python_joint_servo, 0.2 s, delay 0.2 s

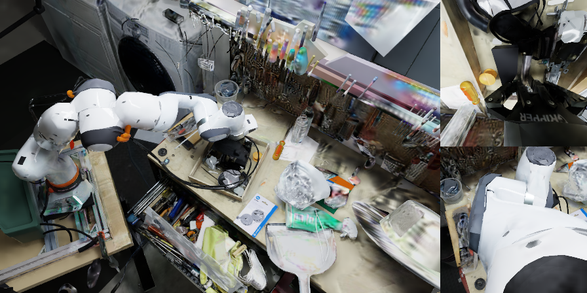R joints -40 38 31 -98 -12 141 -49, 697 -125 28, 17 14 -97, -66 75 0, 24. Camera 305 -857 1227, 22 53 -82, 92 -39 0
arm.servo_j([-0.694, 0.666, 0.543, -1.714, -0.209, 2.454, -0.864])
arm.gripper.move(0.024)

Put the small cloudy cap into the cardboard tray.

arm.servo_j([-0.655, 0.561, 0.542, -1.697, -0.184, 2.332, -0.752])
arm.gripper.move(0.027)
